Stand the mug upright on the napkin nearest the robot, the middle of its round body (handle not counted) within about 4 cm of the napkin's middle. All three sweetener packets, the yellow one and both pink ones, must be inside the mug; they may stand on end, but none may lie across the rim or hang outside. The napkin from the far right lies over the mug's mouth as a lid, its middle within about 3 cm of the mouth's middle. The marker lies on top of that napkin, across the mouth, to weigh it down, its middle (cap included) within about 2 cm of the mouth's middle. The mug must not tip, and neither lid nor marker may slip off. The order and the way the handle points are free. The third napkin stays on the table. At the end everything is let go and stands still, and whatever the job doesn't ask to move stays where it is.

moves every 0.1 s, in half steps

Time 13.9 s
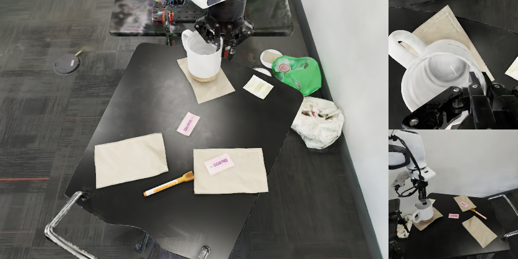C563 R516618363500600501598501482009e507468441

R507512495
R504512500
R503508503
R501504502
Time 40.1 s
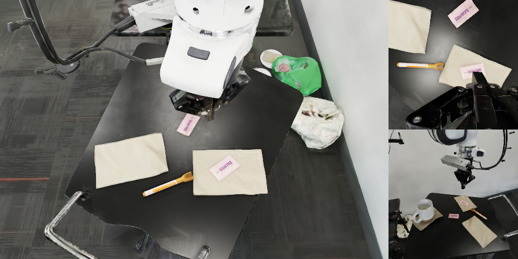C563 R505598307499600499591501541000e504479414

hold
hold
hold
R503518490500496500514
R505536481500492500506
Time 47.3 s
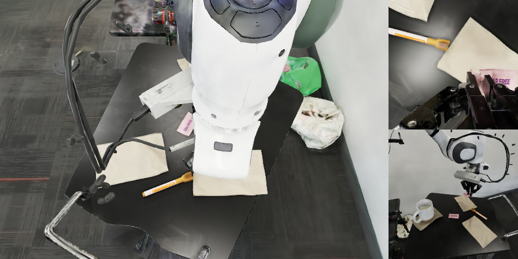C563 R509615293499600499581502558015e503493398

R502324618503512497490
R499344643503512497490
R495382672503512497490
R495412692501512497490
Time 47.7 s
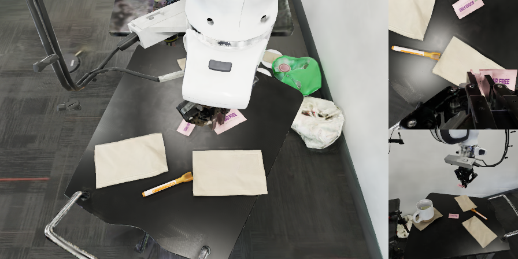C563 R508598304499600500584501554015e503481412

R493438705501510497490
R492454708499510498490
R493460703497510499490
R491464699494510500490
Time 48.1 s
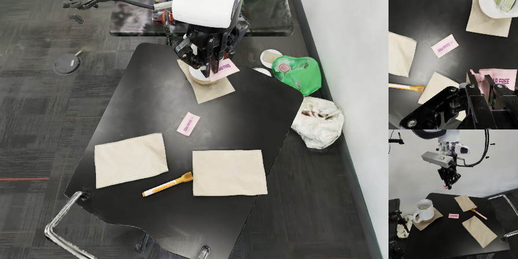C563 R506594332500600504587498550015e505470434

R491464693493512499490
R490464687491512499490
R491466661491510499490
R491468635489508500490
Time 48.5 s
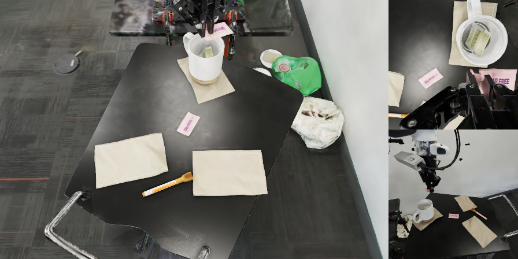C563 R505592353500600505588498547015e506466453

R495472590489506500490
R496476555491504499490
R498480529491504499490
R500484515493502499490
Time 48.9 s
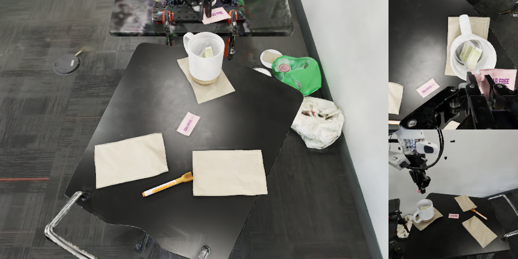C563 R504590363500600503589499545015e508467466

R500486511495502498490
R501486508
R499486509
R499488507
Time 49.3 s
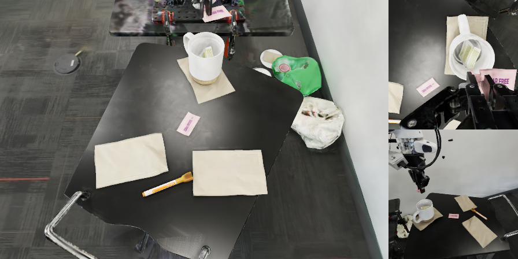C563 R504589364500600501590499544015e508467468

R498492505
R499498503
hold
hold
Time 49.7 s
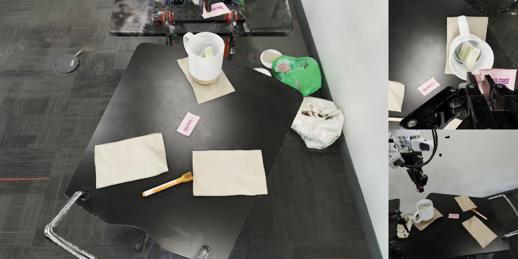C563 R504588365500600500590500544015e508467471

R501504497
R500502496
R500502496
R501502497
R501502497
R501502497
R500502496
R494520490
